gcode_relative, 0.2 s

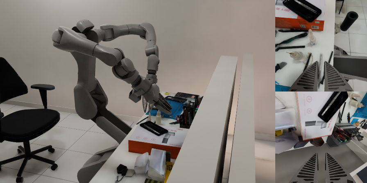R 643 -338 259, 55 45 -71, -22 89 40, 23. L 415 12 74, 1 -40 -92, -99 -12 4, 18. Camera 964 -1665 852, -32 88 -34, 94 34 0

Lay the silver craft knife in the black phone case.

T1 G91 G1 X0.0 Y0.0 Z0.0 A0.0 B0.0 C0.0 S24.5
T2 G91 G1 X2.2 Y6.6 Z-7.6 A0.3 B-0.9 C-2.1 S19.5
